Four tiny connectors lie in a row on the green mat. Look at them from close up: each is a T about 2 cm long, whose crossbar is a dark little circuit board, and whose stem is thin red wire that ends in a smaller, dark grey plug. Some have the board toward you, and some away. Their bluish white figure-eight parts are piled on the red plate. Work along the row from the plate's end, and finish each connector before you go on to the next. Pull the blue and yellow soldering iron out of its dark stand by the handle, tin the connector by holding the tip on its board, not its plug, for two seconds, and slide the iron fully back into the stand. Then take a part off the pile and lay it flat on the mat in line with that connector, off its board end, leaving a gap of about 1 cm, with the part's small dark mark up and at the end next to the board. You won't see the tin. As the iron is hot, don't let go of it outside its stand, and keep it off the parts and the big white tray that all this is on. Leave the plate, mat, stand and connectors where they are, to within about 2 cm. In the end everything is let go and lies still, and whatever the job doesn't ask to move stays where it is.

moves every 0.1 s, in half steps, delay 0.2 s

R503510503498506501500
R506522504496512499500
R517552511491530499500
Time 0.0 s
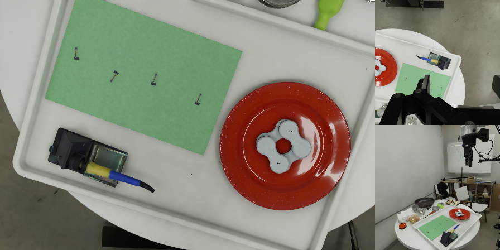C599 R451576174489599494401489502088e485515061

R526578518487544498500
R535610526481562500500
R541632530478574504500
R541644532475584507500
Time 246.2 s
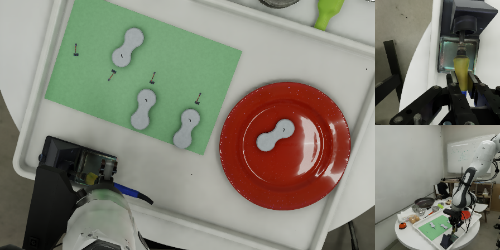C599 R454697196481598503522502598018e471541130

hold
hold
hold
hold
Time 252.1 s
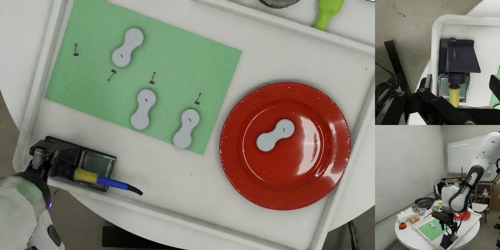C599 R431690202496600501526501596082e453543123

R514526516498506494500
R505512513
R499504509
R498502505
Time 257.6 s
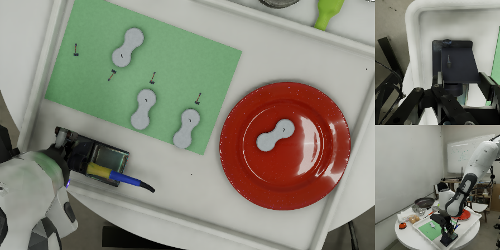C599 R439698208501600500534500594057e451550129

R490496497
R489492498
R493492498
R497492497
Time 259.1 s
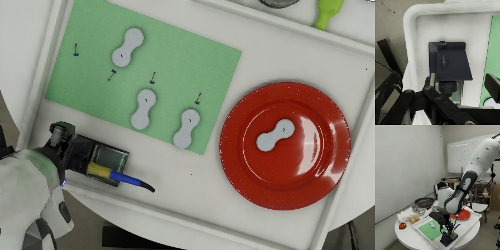C599 R439692210500600501534499594071e452547127

R664490494497454499500
R671506496497450499500
R663512499497448499500
R652514503500446500500
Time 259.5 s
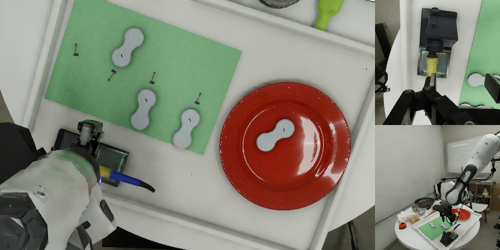C599 R457686212500600500520500598071e459542127

R644514505500446500500
R643514508503446501500
R646516511503446501500
R648520515503446501500
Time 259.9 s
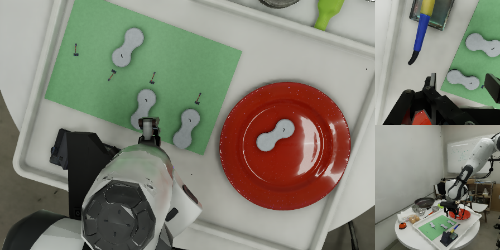C599 R481688213500600499497501600071e471542131

R649522519502446499500
R649524525502446499500
R648528527502446499500
R644532527502448499500
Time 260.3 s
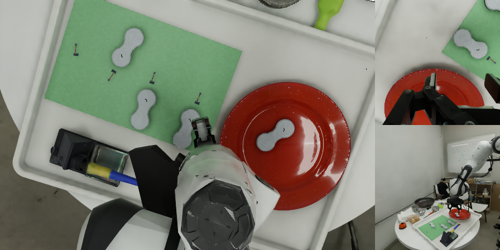C599 R504689213500600499474501597071e483543133

R639534526500448500500
R617546524499454498500
R598558524497460499500
R561568521498472501500
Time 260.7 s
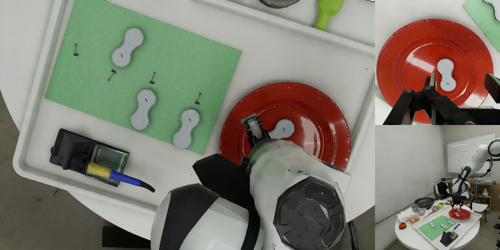C599 R527691215500600501453500588071e494547136

R532576518498480501500
R512566517498486501500
R505552515500488500500
R504536516502490499500
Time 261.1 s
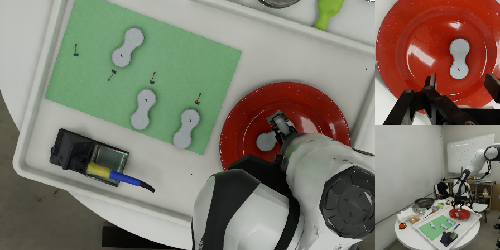C599 R536698216500600500444500583071e500553139

R505524515502492499500
R509518514502492499500
R509516512502494499500
R508518510502494499500
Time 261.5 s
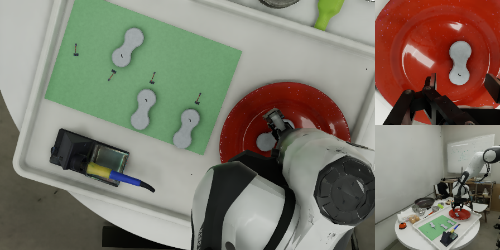C599 R536701216499600499443501582071e501556141

R507520508502494499500
R507520508502494499500
R507520508502494499500
R508518510502494499500
R508518510502494499500
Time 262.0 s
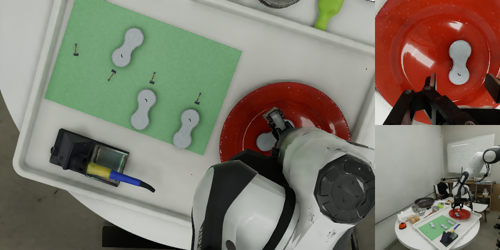C599 R536702216500600499442501582071e501556141

R510516509502494499500
R506512506
R503506503
hold
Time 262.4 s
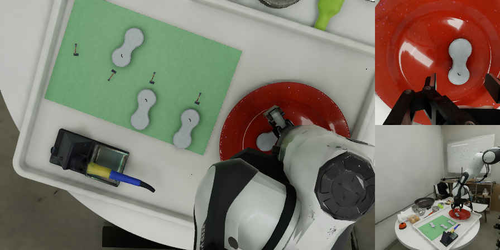C599 R537704217500600499441500581071e502558142

hold
R498496501
R499496498
R499496496
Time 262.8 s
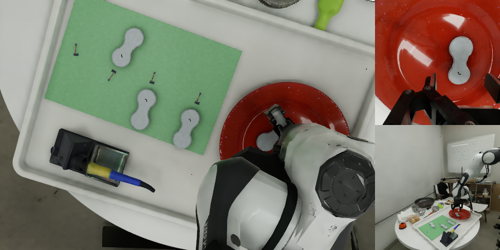C599 R537705218500600500440500580071e503559142

R499496496
R499496496
R499496496
R499496496
R499496496
R499496496
R499498496
R499498496
R499498496
R499498496
R499498496
R499498496
R499498496
R501498496
R501498496
R501498497
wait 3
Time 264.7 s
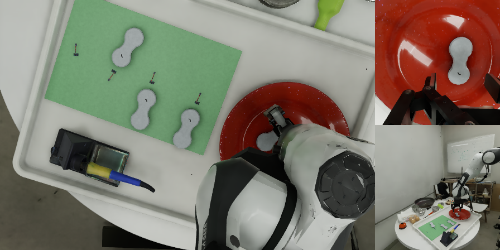C599 R537704218500600500440500580071e503558142

hold
R500508500500500500475
R498516501500500500475
R498516501500500500479
R499522503500500500489
R499526504
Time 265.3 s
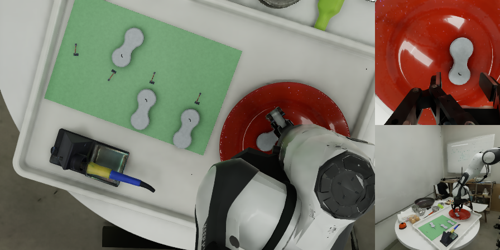C599 R537704217500600499440500580053e503558142

R502530506
R503532508
R503532509
R502530512
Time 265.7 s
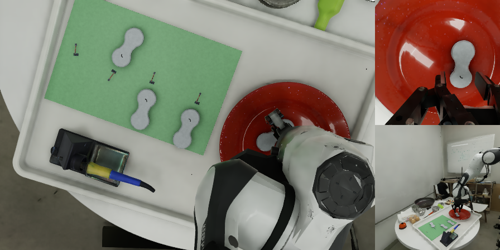C599 R536705216500600499440501580047e503559142

R504526516
R504524518
R505520519
R505520519
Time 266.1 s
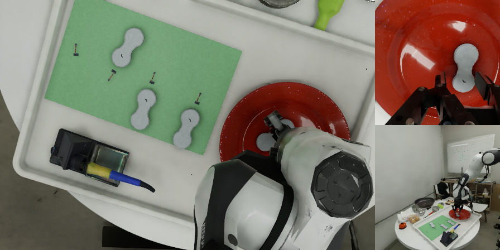C599 R536707215499600498440502580047e503559142

R505520519
R505520519
R502518518
R501514515
R500510511
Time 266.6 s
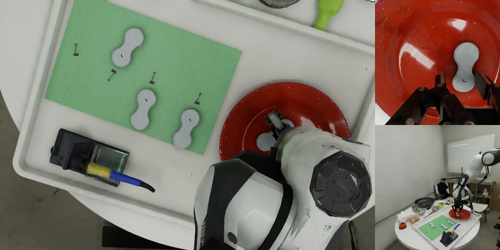C599 R537708216500600498440501580047e503560143

R498504507
R499498503
R498496501
R499496498
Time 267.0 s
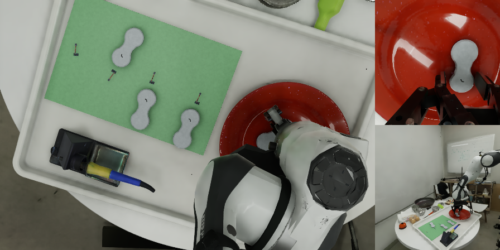C599 R537710218501600499439501580047e503563144

R499496496
R499496496
R499496496
R499496496
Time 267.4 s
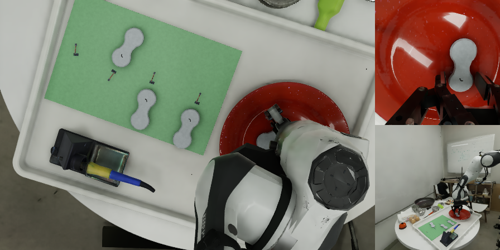C599 R537710218500600500440500580047e503563144

R497496497
R497496497
R497496497
R499496496
R499496496
R499496496
R499496496
R499496496
R499498496
R500498494
R500500494
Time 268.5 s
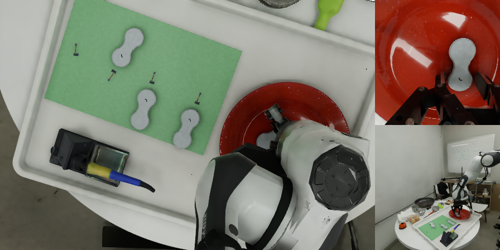C599 R537710218500600500440500580047e503563144

R499500496
R499500498
R500498500500500500460
R500500500500500500460
R500500500500500500460
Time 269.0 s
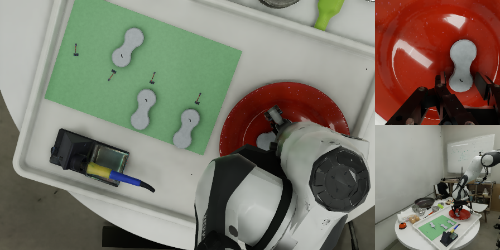C599 R537710218500600500440500580045e503562144

R500500500500500500465
R500500500500500500466
R500500500500500500466
hold
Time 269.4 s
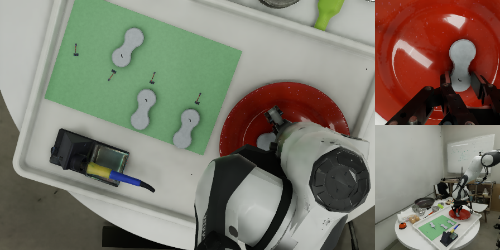C599 R537710218500600500440500580034e503562144

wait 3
R500488500
R500478500
R500446500
R499418498
R474398503499494498490
R447388506499486498490
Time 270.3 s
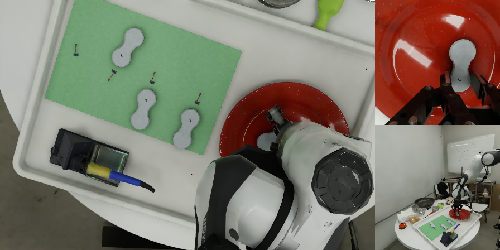C599 R537706218499600500440499580034e503560142

R405420515499476496490
R376454521496468495490
R362486524495464493490
R358506530498462494490
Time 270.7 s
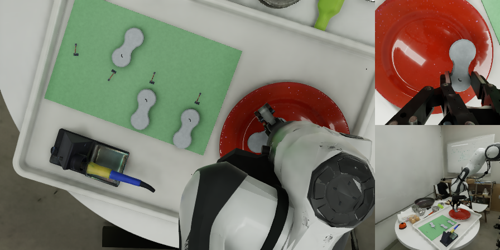C599 R528692222498600501435498576034e499551138

R362512535498462494490
R367512539500462494490
R371512544500462494490
R372514552500462494490
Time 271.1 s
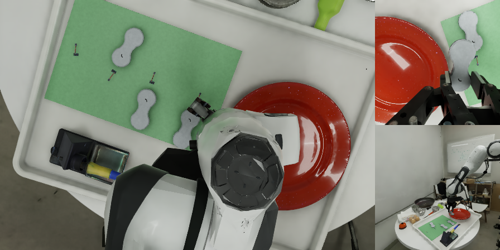C599 R504690225498600500422498563034e490549138

R370516559500460494490
R370520564500460494490
R371524566500460494490
R369526566501462496490
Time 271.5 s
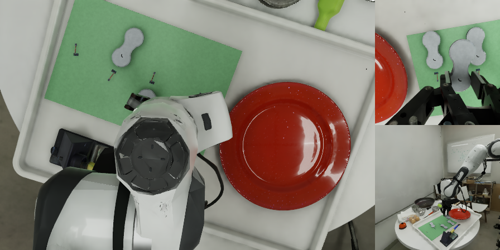C599 R482689229498600499412498547034e482550139

R368528569502462495490
R368528569502462495490
R374534569502462493490
R378540567502464493490
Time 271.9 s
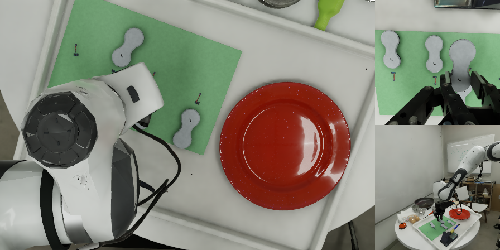C599 R460690235498600499404498529034e475555141

R407564561502472493490
R435584555502478495490
R469594545502486495490
R493594539502492495490
